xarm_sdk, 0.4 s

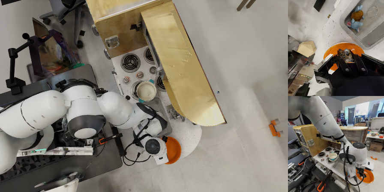R 585 -260 108, 18 -14 -97, 70 71 2, 39. Camera 511 -135 1370, 5 16 -99, 96 -30 0
arm.set_servo_cartesian([584.9, -260.3, 107.6, 178.7, 13.0, 135.2])
arm.set_gripper_position(377)

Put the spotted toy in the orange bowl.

arm.set_servo_cartesian([589.4, -263.0, 95.0, 177.4, 13.2, 134.4])
arm.set_gripper_position(60)
